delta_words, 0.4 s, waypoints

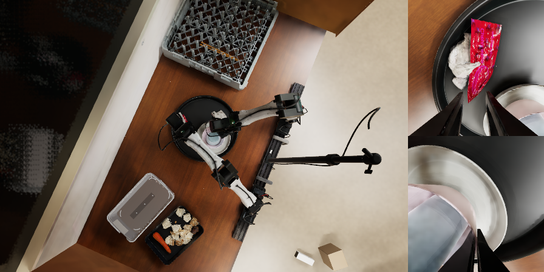R 98 1460 161, -17 98 -12, 83 20 51, 3. L -98 1426 160, -7 99 12, 85 -1 52, 29. Camera 1511, 0 100 9, 100 0 0

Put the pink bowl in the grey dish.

R up 2 tipaway 0 open 17 L right 0 open 43
